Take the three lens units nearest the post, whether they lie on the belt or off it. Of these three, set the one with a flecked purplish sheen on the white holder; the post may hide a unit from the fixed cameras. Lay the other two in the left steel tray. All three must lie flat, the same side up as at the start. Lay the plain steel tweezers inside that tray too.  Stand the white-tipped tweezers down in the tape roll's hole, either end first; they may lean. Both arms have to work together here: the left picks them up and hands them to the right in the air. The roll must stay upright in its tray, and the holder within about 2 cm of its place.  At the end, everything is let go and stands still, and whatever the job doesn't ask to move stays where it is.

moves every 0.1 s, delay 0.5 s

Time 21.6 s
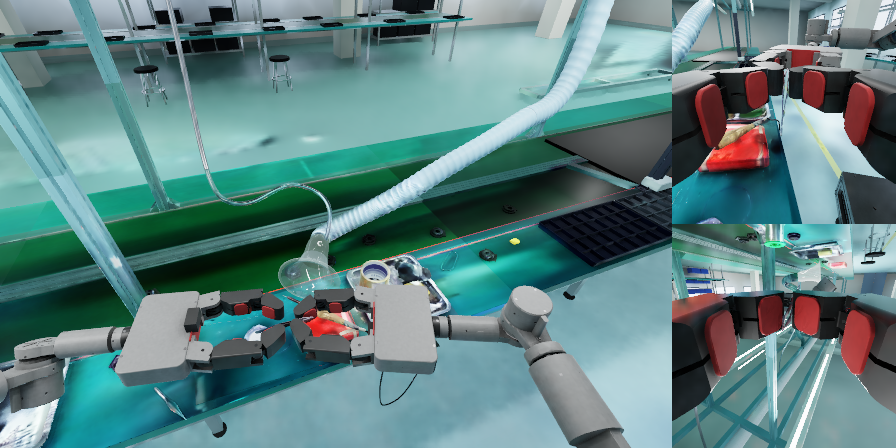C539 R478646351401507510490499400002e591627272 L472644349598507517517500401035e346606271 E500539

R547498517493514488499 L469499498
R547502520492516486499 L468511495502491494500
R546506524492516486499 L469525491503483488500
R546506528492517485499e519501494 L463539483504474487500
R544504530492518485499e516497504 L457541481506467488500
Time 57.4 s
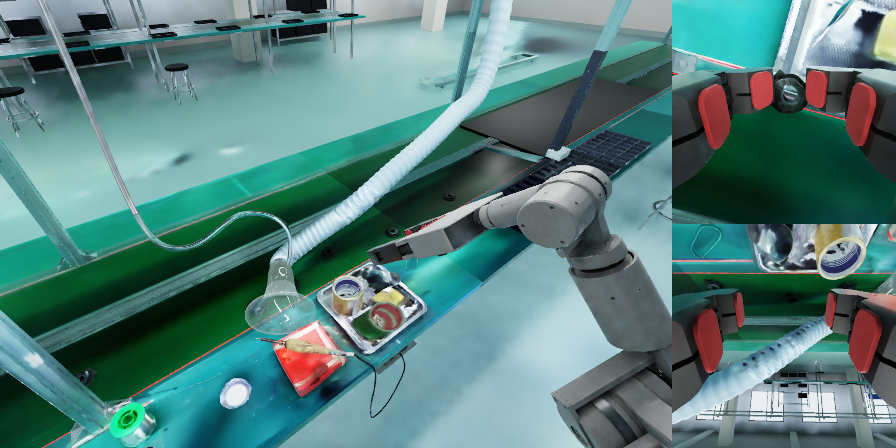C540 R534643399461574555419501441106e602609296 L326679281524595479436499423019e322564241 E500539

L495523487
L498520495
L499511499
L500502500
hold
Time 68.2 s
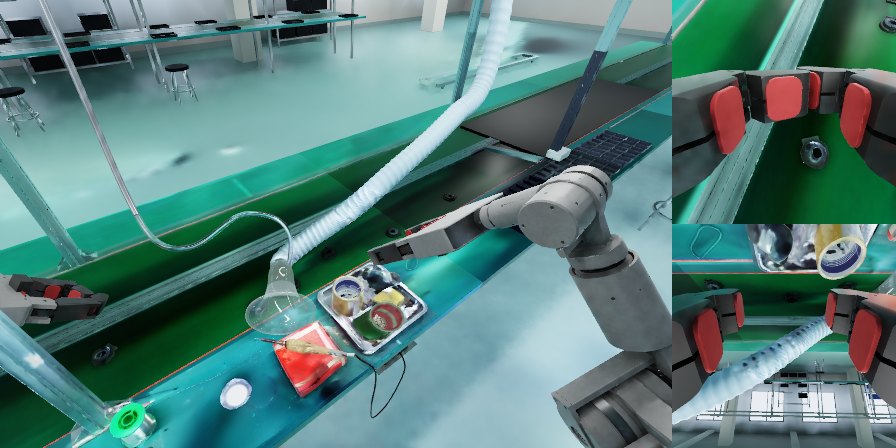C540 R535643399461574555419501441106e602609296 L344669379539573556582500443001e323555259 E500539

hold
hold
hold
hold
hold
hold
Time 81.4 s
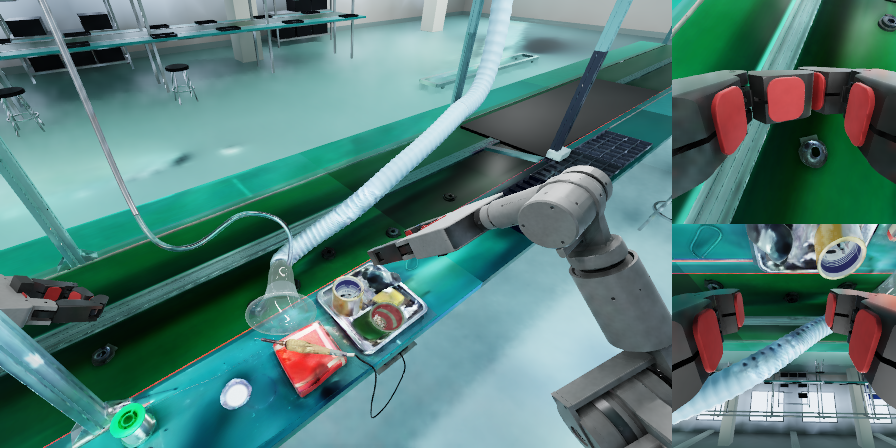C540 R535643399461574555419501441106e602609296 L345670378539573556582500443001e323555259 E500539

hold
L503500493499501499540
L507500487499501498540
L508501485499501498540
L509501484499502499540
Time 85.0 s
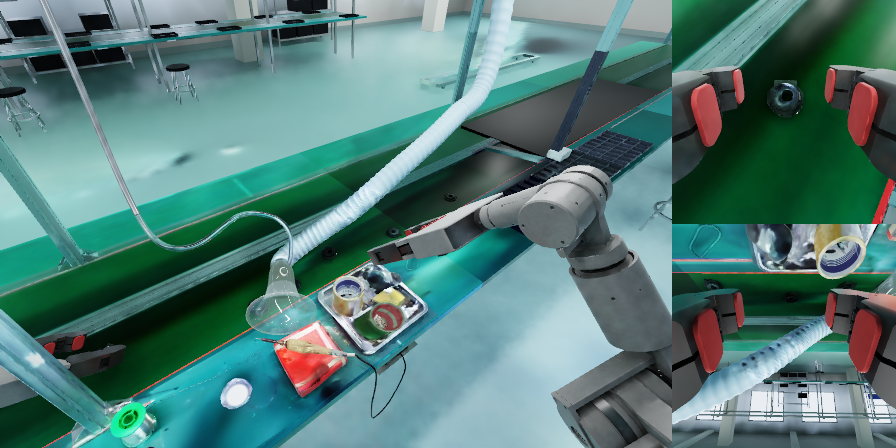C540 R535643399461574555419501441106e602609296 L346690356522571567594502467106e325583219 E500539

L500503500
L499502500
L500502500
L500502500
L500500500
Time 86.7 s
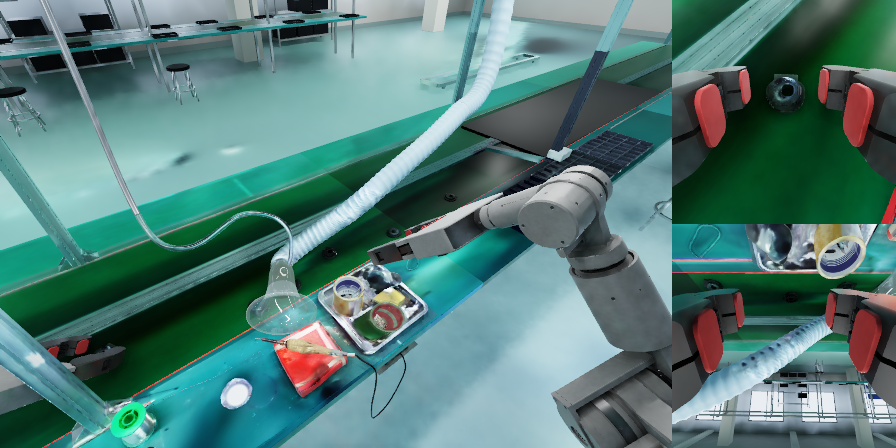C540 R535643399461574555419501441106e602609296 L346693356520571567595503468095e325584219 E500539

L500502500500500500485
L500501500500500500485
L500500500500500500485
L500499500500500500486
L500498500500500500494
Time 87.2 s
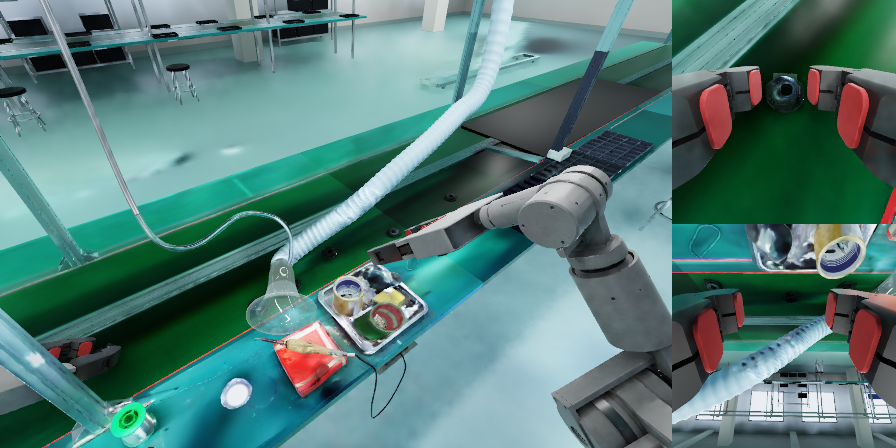C540 R535643399461574555419501441106e602609296 L346694356520571567595503468050e325584219 E500539

L500497500500500500495
L499498500
L500496500
L500493499
L500489499
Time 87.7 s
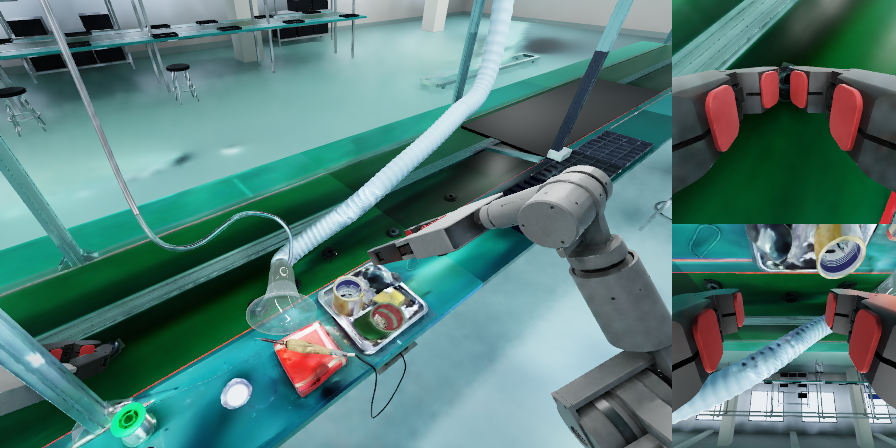C540 R535643399461574555419501441106e602609296 L347694356521571567595503468007e325584219 E500539

L500486500
L500492500
hold
hold
hold
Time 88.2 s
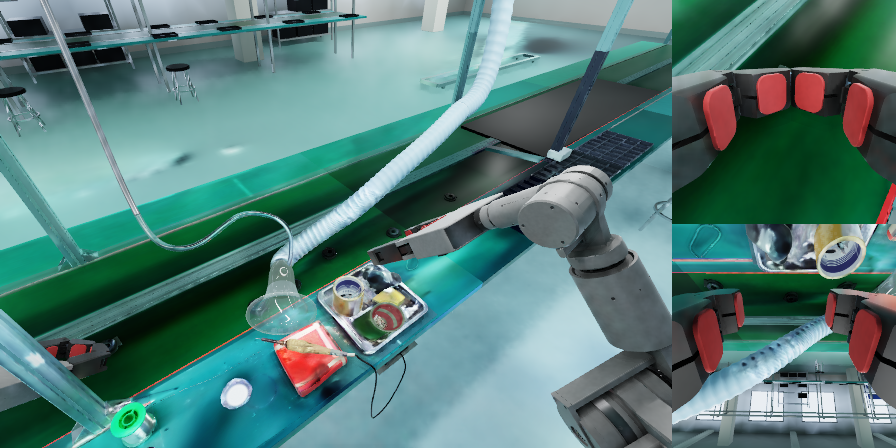C540 R535643399461574555419501441106e602609296 L346691356520571567595503468002e325583219 E500539

hold
L500498501501500499540
L500495502502501498540
L501496506507501496540
L502499510511500494540
L505496512513500493540
L508494511514500494527
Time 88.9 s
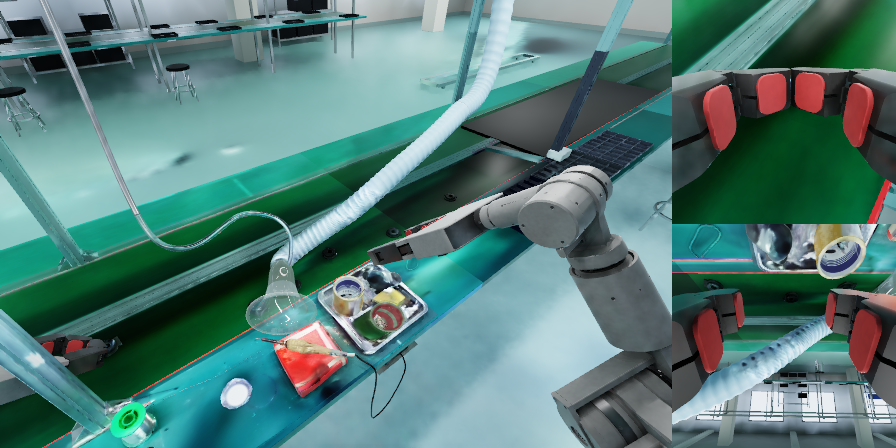C540 R535643399461574555419501441106e602609296 L346688356520571567595503468011e326582218 E500539

L506498508509499496512
L504502506505499497500
L501502503
hold
hold
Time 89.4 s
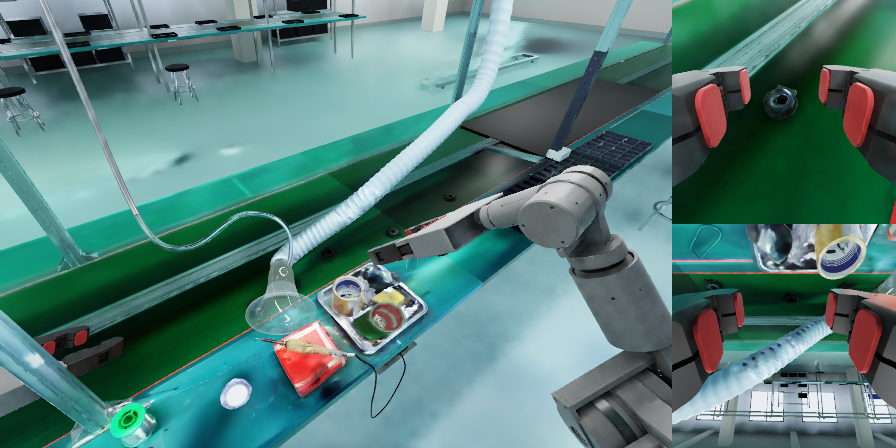C540 R535643399461574555419501441106e602609296 L347687359527557577594501466101e335599211 E500539

hold
hold
L499501499
L499503499501501501500
L499504500
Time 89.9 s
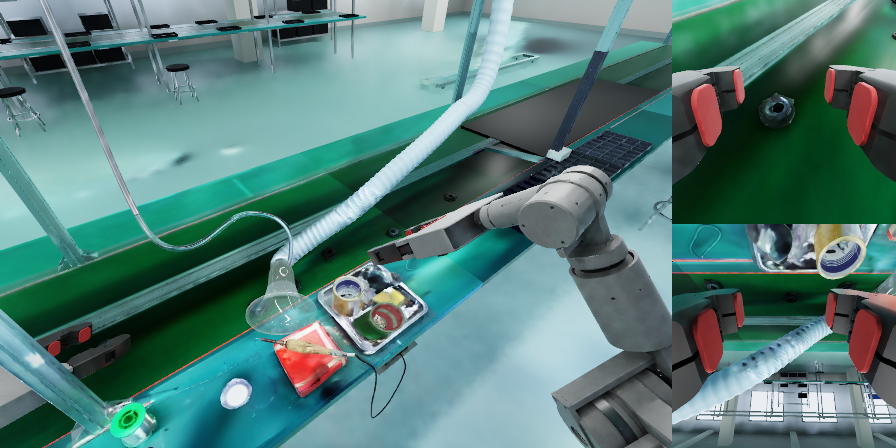C540 R535643399461574555419501441106e602609296 L349687361528551581595500467106e342609210 E500539

L499503500500501502500
L499502500
L499504499501501501500
L498504499
L498503499500501502500
L499503500
L499504499501501501500
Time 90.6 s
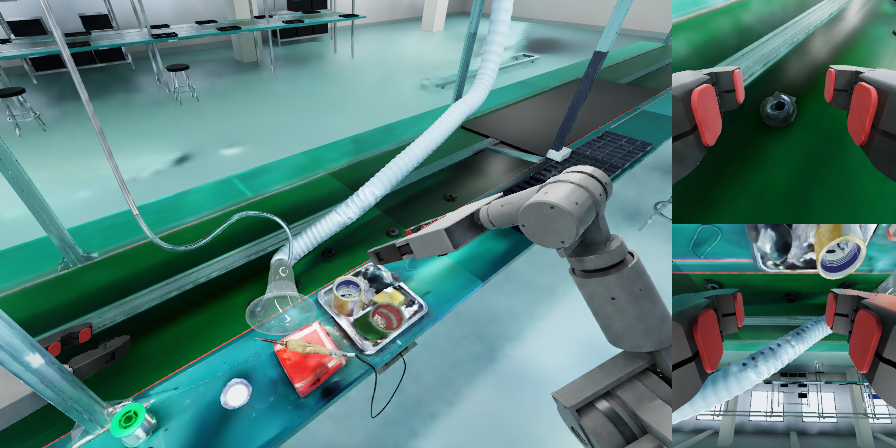C540 R535643399461574555419501441106e602609296 L348688361528551581594502466106e343610210 E500539

L500504499
L499504500
L500503501
L500503501
L500503500
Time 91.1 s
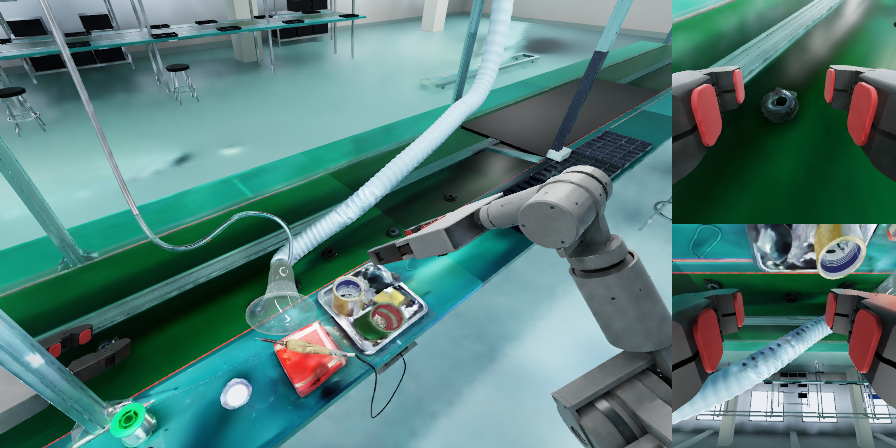C540 R535643399461574555419501441106e602609296 L348690361529551581593505464106e344611211 E500539

L500502500
L500502500
L500503500
L500503500
L500502500
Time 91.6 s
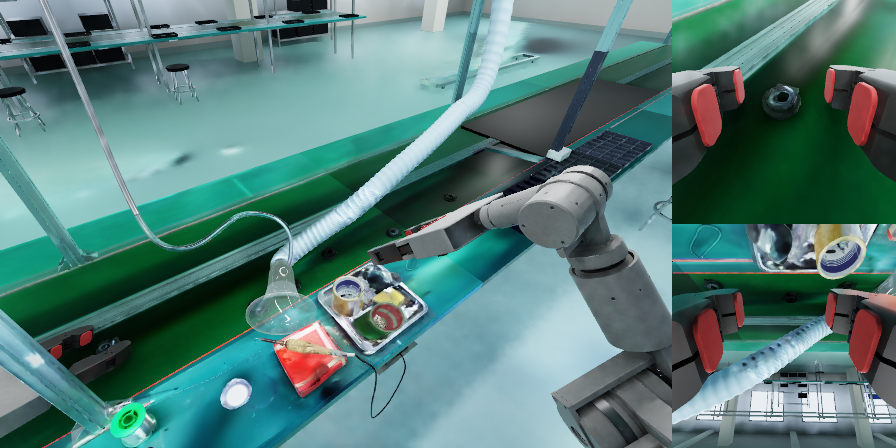C540 R535643399461574555419501441106e602609296 L347692361529550581593506464106e345613212 E500539

L500501500
L500502499
L500500500
L500500500
hold
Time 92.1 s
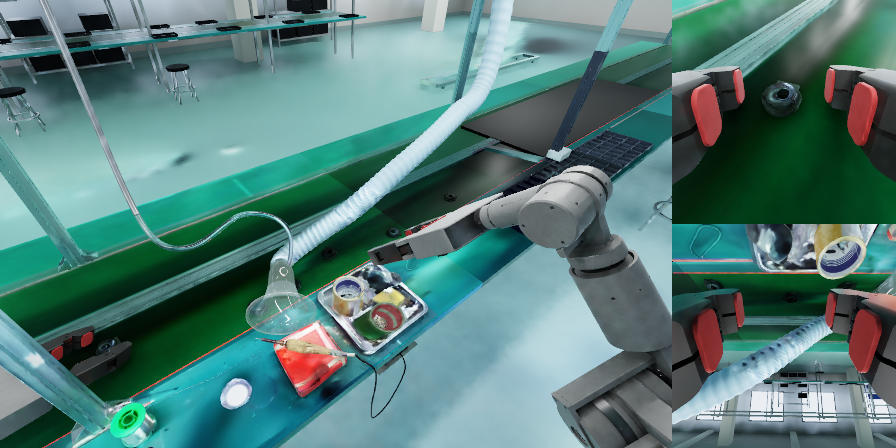C540 R535643399461574555419501441106e602609296 L347693361529550582593506464106e345613212 E500539

hold
L499500499
L499501497
L499501497500499499500
L499500497
L500500498
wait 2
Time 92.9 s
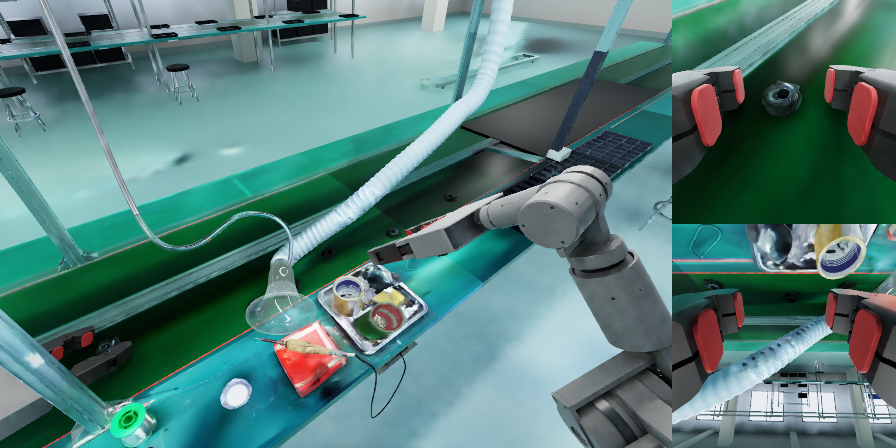C540 R535643399461574555419501441106e602609296 L347693361529550582593505464106e345614212 E500539

hold
L499501500499500500493
L500501500499500499493
L500500500500500499485
L500500500500500500485
L499502500500500500485
L500502500500500500485
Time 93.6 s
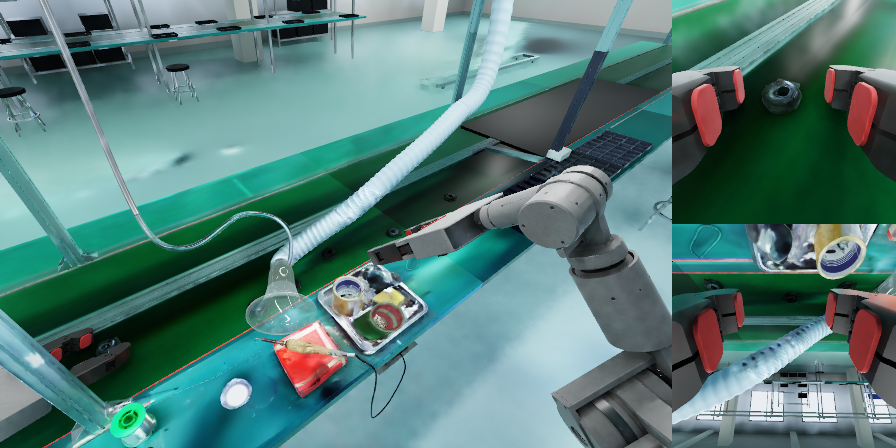C540 R535643399461574555419501441106e602609296 L347693360529550582593504465101e346614212 E500539

L500502500500500500485
L500501500500500500493
L500501500500500500485
L500500500500500500485
L500499500500500500496
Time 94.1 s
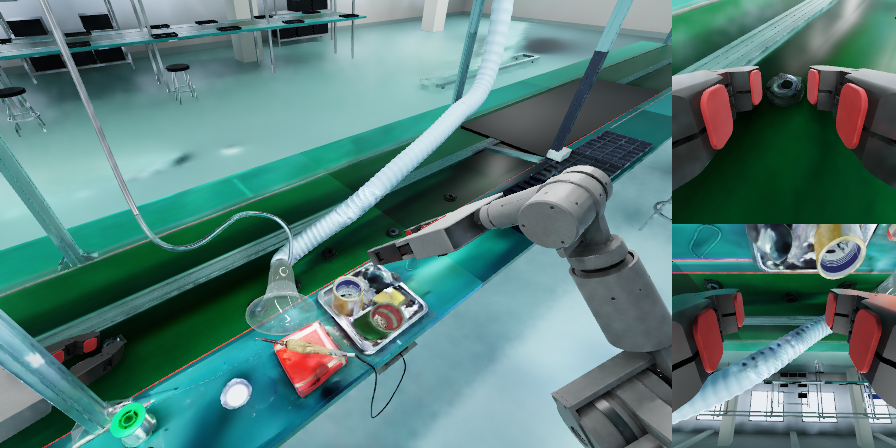C540 R535643399461574555419501441106e602609296 L347694360529550582593504464063e346614212 E500539

L500499500500500500485
L500499500500500500496
hold
hold
hold
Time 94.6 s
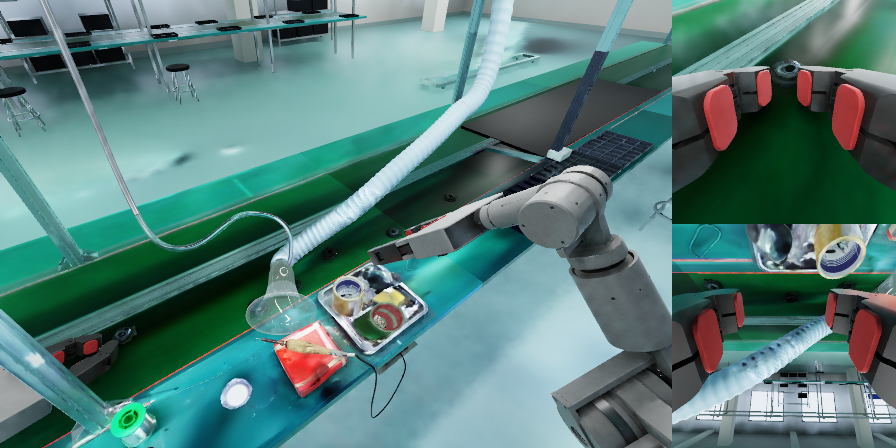C540 R535643399461574555419501441106e602609296 L347694360529550582593504465020e346614212 E500539

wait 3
L502496501501502499540
L505493503501504498540
L509492507503507496540
L513491511506510494529
L511489514506509495530
L508486516505507496505
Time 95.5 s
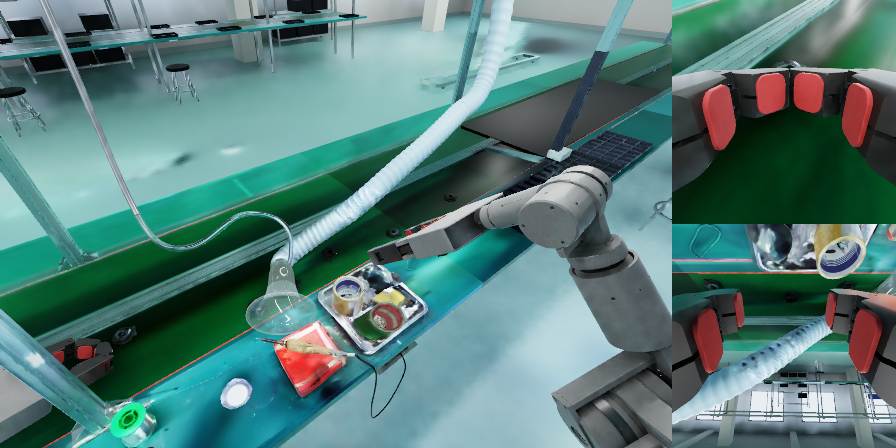C540 R535643399461574555419501441106e602609296 L347694360529550582593504464005e346614213 E500539

L504490512503505497507
L501493509502503498500
L500496505
L500498502
L500500500500500500510
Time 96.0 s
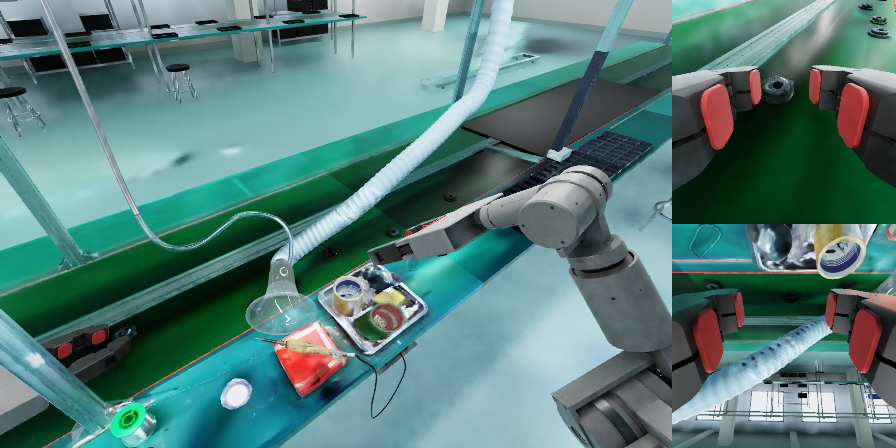C540 R535643399461574555419501441106e602609296 L352691364544542580588500452074e343615225 E500539

hold
hold
hold
L500500500500500500507
L500500500500500500505
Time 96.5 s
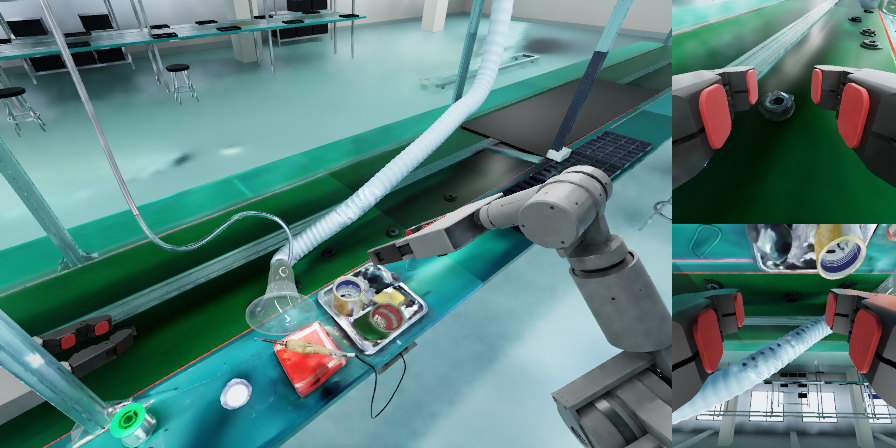C540 R535643399461574555419501441106e602609296 L353688367548539579586499448078e341614234 E500539

hold
hold
L500500500500500500507
L500500500500500500507
hold
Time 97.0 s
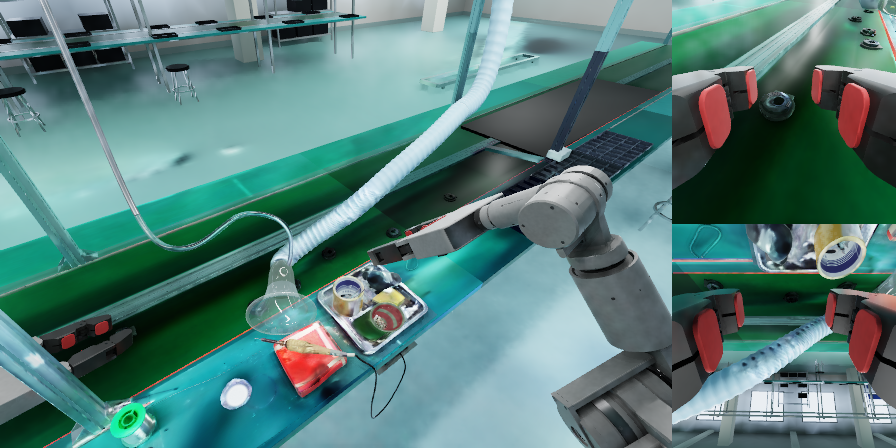C540 R535643399461574555419501441106e602609296 L353688367548539579586499448077e341614234 E500539

hold
L500500500500500500507
L500500500500500500508
hold
hold
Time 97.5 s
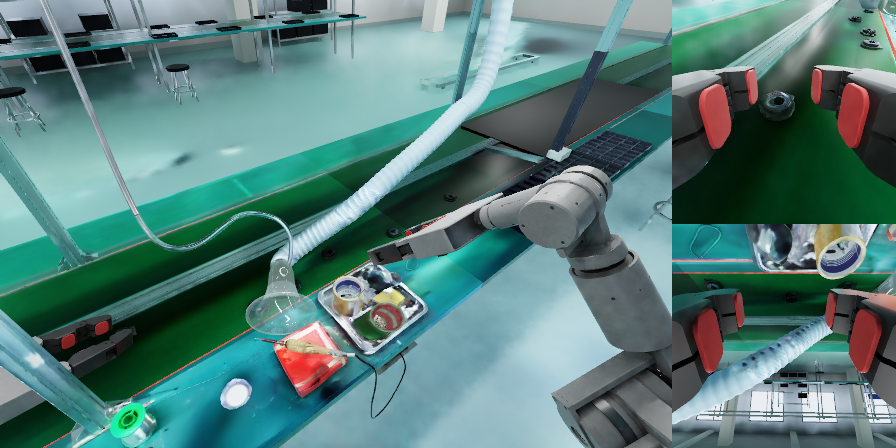C540 R535643399461574555419501441106e602609296 L353688367548539579586499448072e341614234 E500539

L500500500500500500505
L500500500500500500508
hold
hold
hold
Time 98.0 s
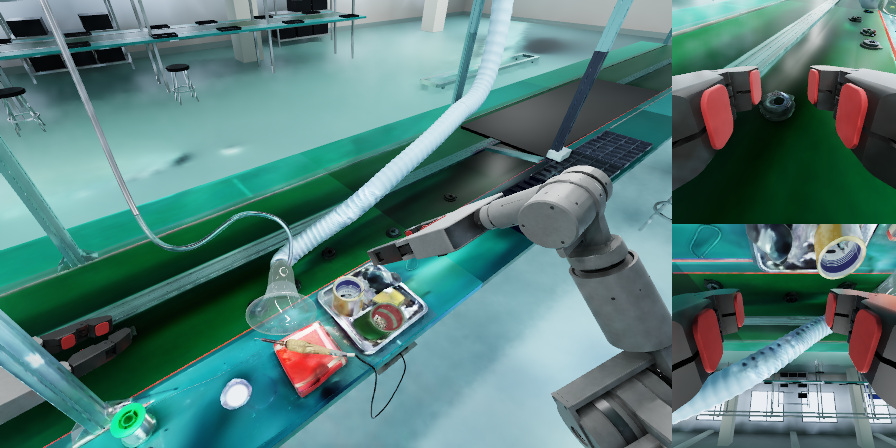C540 R535643399461574555419501441106e602609296 L353688367548539579586499448068e341614234 E500539

L500500500500500500509
hold
hold
hold
L500500500500500500507
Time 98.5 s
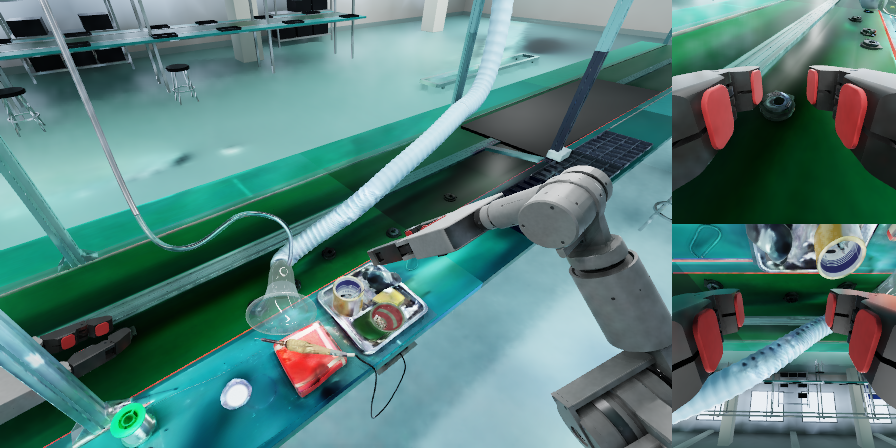C540 R535643399461574555419501441106e602609296 L353688367548539579586499448071e341614234 E500539

L500500500500500500508
hold
hold
L500500500500500500507
L500500500500500500508
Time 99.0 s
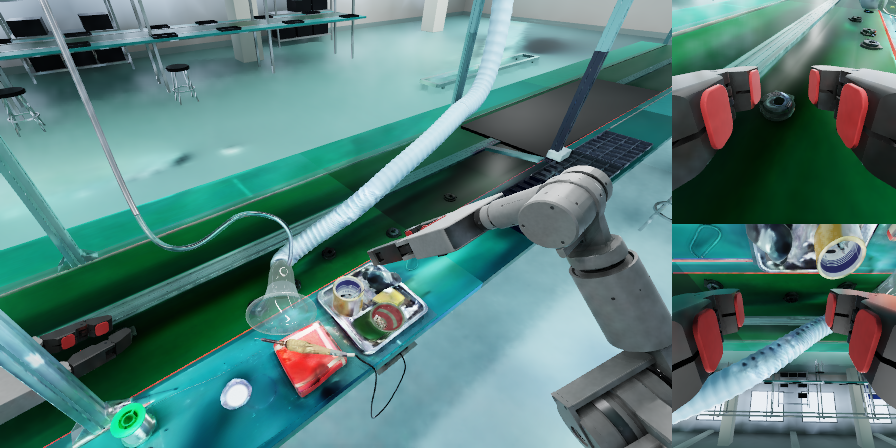C540 R535643399461574555419501441106e602609296 L353688367548539579586499448075e341614234 E500539

hold
hold
L500500500500500500506
L500500500500500500507
hold
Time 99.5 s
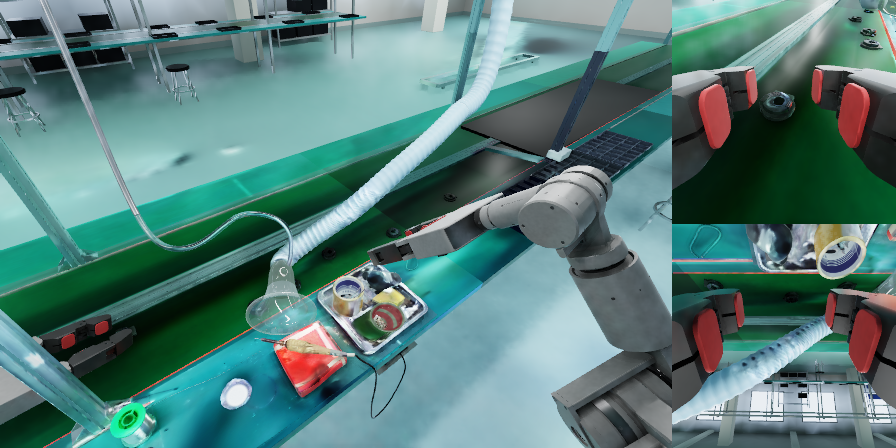C540 R535643399461574555419501441106e602609296 L353688367548539579586499448078e341614234 E500539

hold
hold
L500500500500500500510
hold
hold
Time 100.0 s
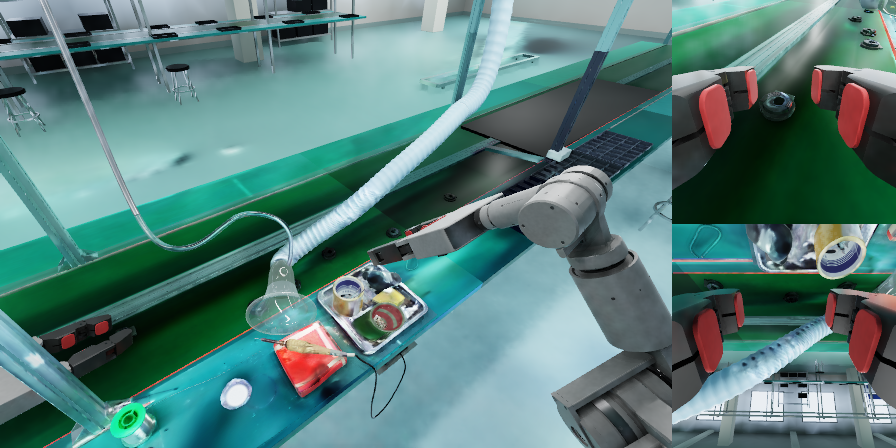C540 R535643399461574555419501441106e602609296 L353688367548539579586499448074e341614234 E500539

hold
L500500500500500500508
L500500500500500500505
hold
hold
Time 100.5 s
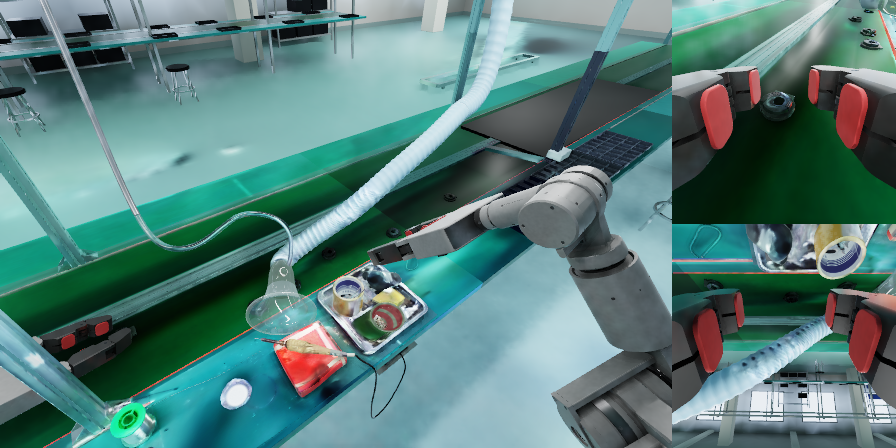C540 R535643399461574555419501441106e602609296 L353688367548539579586499448067e341614234 E500539

L500500500500500500506
L500500500500500500506
hold
hold
L500499500501500500507
